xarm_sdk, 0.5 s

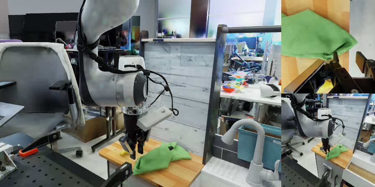R 583 42 70, 8 1 -100, -99 6 -8, 34. Camera 91 -365 460, 76 60 -26, 62 -78 0
arm.set_servo_cartesian([583.1, 41.6, 70.3, -175.2, 0.8, -93.2])
arm.set_gripper_position(338)

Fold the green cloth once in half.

arm.set_servo_cartesian([586.1, 39.4, 41.4, -174.9, 0.1, -93.3])
arm.set_gripper_position(342)
